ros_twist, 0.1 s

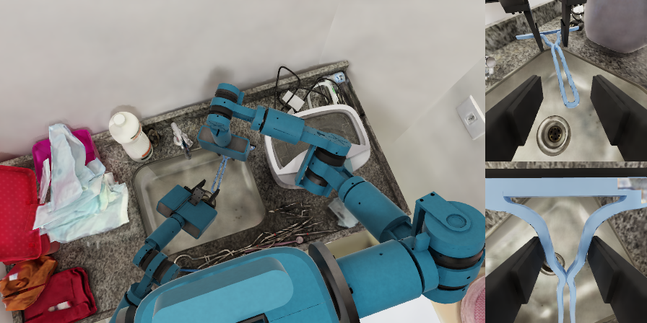R 449 -107 68, 5 -5 -100, -61 -80 1, 40. L 350 -20 104, 51 -66 -56, -80 -60 -1, 43. Camera 58 -28 1241, 29 -9 -95, -31 -95 0

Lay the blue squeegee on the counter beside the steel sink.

right_twist: {linear: {x: -0.112, y: 0.044, z: 0.004}, angular: {x: 0.01, y: 0.00, z: -0.61}}
right_gripper: {position: 0.000}
left_twist: {linear: {x: 0.000, y: 0.000, z: 0.000}, angular: {x: 0.00, y: 0.00, z: 0.00}}
left_gripper: {position: 0.044}
